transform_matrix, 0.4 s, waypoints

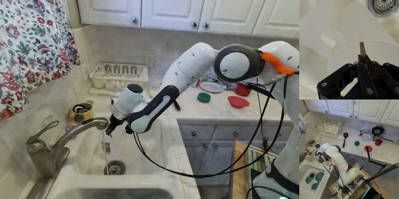R 772 101 -22, 43 11 -90, -24 97 0, 8. Camera 312 532 569, 39 -76 -51, -87 -49 6
matrix: -0.870 -0.237 0.431 0.772 -0.211 0.972 0.108 0.101 -0.445 0.003 -0.896 -0.022; gripper: 0.008

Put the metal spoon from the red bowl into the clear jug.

matrix: -0.862 -0.220 0.456 0.787 -0.194 0.976 0.103 0.105 -0.468 0.001 -0.884 -0.042; gripper: 0.000
